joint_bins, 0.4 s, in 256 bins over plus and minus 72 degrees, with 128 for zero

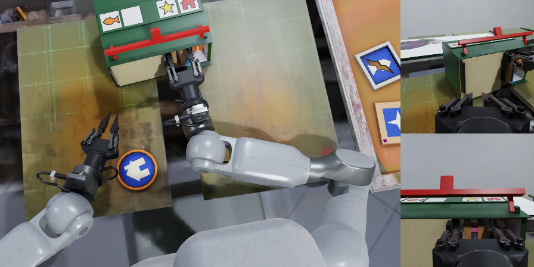R joints -26 59 -38 109 49 -7 64, 604 -23 124, 99 9 -13, 9 -100 0, 42. L joints 58 -9 5 -137 -69 7 -32, 444 170 129, 86 -35 -37, -38 -93 0, 19. Camera 112 5 1153, 24 -4 -97, -18 -98 0

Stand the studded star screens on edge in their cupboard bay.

123 124 125 137 124 128 134 128 128 128 128 128 128 128 128 54
